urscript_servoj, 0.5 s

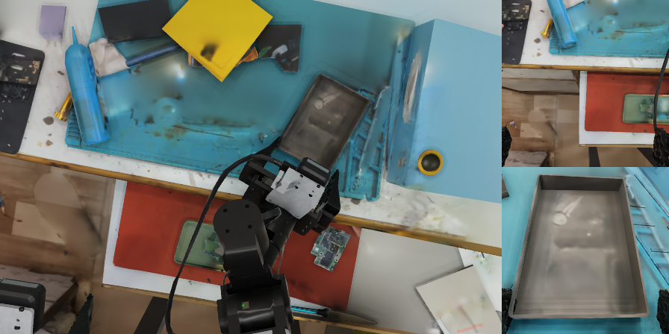R joints 24 106 57 2 34 26, 445 -59 69, 74 -29 -60, -32 -95 7, 93. L joints 13 77 99 -83 5 10, 276 202 307, 48 2 -87, 3 -100 -1, 94. Camera 537 23 852, -15 -1 -99, 20 -98 -2
servoj([0.4117, 1.8515, 0.9946, 0.0405, 0.5936, 0.4574]) # right
rq_move(3) # right
servoj([0.2331, 1.3393, 1.7286, -1.4561, 0.0951, 0.1826]) # left
rq_move(0) # left

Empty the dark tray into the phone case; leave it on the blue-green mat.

servoj([0.2599, 1.4590, 1.2291, -0.8037, 0.3061, 0.2169]) # right
rq_move(0) # right
